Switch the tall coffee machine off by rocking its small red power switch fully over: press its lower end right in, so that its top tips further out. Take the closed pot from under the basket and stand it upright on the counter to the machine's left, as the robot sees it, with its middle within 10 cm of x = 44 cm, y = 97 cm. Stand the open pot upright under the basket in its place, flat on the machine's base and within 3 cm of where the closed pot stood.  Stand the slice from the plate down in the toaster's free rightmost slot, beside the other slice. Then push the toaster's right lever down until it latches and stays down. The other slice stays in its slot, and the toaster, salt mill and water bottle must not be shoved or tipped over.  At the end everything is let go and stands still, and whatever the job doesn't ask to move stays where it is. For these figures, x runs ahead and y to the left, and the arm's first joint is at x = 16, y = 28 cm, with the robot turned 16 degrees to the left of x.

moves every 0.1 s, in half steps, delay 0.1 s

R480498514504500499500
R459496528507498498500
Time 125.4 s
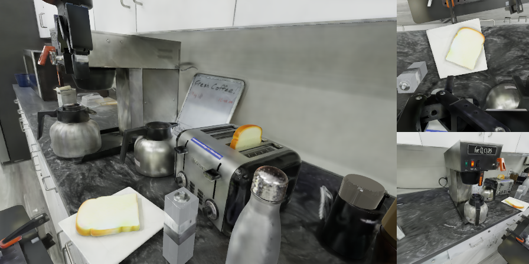C520 R446516343501600498435502576088e356462264

R436492545510498497493
R418490554510498495493
R411488556509498493494
R429492539509498493500
R432492538509498493494
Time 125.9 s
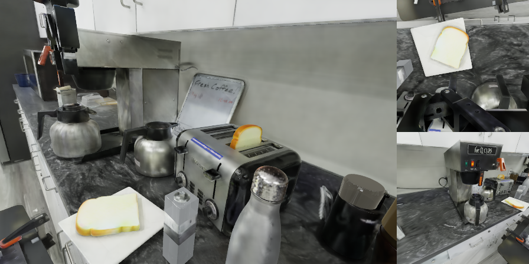C520 R435515352503600501433501575081e355464262

R429494541509498493494
R422492549509498493495
R437494540508500494500
R437494542509500493495
R433494547511500493495
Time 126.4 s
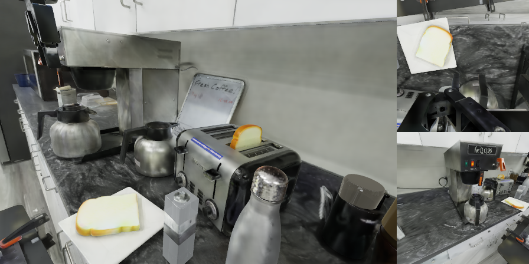C520 R423513359506600504432501573075e353468258

R426492555511498491495
R441494543509500493500
R440494545509498493495
R436490550511498493495
R427488557511498493500
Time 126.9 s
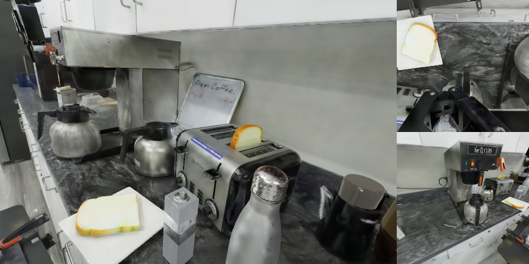C520 R412512367510599508430501572067e352470257

R442488545509498493500
R441484549511498493493
R437484554511498493493
R428482562513498494495
R442484550508498494500
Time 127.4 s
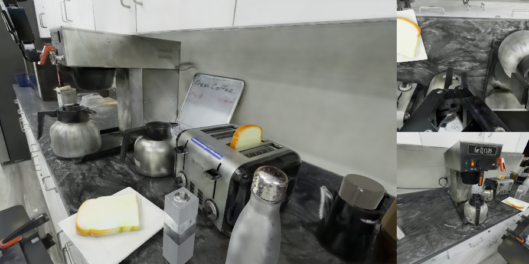C520 R400511376514598513429501570057e352470256

R441484554508498494493
R437484561510496495493
R429484571511496493493
R442488556508498494500
R441488560508496494492
